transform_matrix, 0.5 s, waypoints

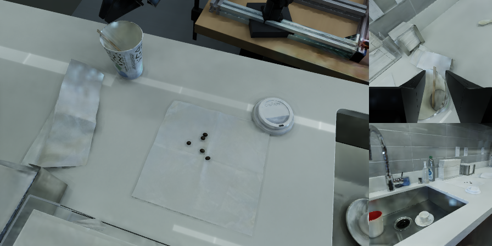R 281 -456 140, 64 -60 -49, -77 -52 -38, 31. Camera 720 -320 516, -46 3 -89, 3 100 2
matrix: 0.025 -0.769 0.639 0.281 -0.616 -0.515 -0.596 -0.456 0.787 -0.379 -0.487 0.140; gripper: 0.031

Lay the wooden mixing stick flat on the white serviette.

matrix: 0.027 -0.769 0.638 0.298 -0.616 -0.516 -0.596 -0.473 0.788 -0.377 -0.488 0.127; gripper: 0.022
